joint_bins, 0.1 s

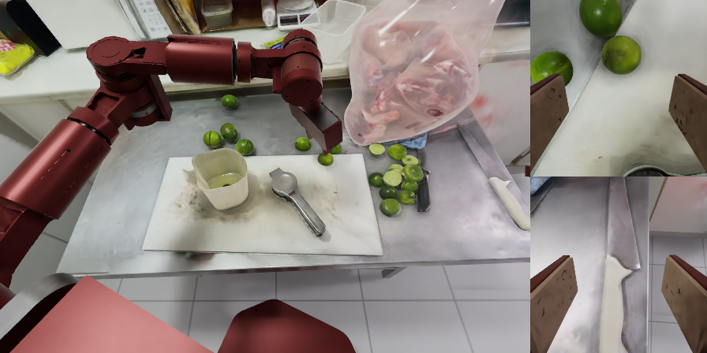R joints 157 -73 -89 -70 33 92 -29, 680 -341 119, 56 30 -77, 48 -88 0, 49. L joints -15 84 10 -72 -88 70 -32, 597 127 105, 20 -14 -97, -58 -81 0, 57. Base. Head 25 58. Camera 173 34 611, 46 30 -84, 42 -90 -9

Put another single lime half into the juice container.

128 128 128 128 128 128 128 165 129 132 129 137 127 126 132 197 128 128 128 128 128
